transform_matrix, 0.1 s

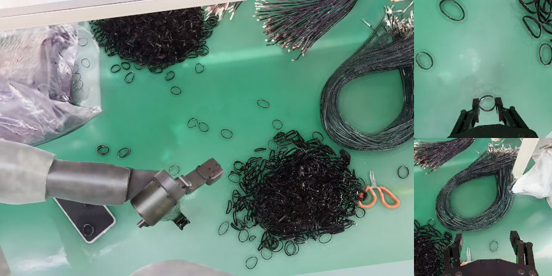R 471 -332 213, 78 20 -59, 26 -97 2, 72. L 229 145 34, 6 -4 -100, -52 -86 0, 26. Camera 123 37 896, 33 10 -94, 30 -95 0
right matrix: 0.564 0.260 0.783 0.471 0.168 -0.965 0.200 -0.332 0.808 0.019 -0.588 0.213; gripper: 0.072
left matrix: 0.854 -0.516 0.058 0.229 -0.515 -0.856 -0.041 0.145 0.071 0.005 -0.997 0.034; gripper: 0.026

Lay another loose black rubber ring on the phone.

left matrix: 0.854 -0.517 0.057 0.217 -0.515 -0.856 -0.038 0.180 0.068 0.003 -0.998 0.038; gripper: 0.014
